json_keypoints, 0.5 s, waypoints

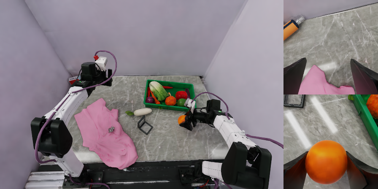R 281 -264 109, 42 72 -55, 84 -54 -5, 69. L 524 216 241, 87 -20 -45, -24 -97 -5, 85. Camera -73 5 823, 62 -3 -79, -4 -100 1
{"right": {"points": [231.0, -349.9, 175.8, 244.1, -240.1, 111.6, 318.8, -287.5, 106.9]}, "left": {"points": [419.5, 239.5, 295.2, 511.1, 164.8, 238.5, 536.8, 266.9, 243.4]}}

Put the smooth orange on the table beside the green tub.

{"right": {"points": [222.7, -345.7, 102.1, 233.1, -235.1, 41.9, 300.6, -274.3, 32.9]}, "left": {"points": [419.5, 239.5, 295.1, 511.1, 164.8, 238.6, 536.8, 266.9, 243.5]}}
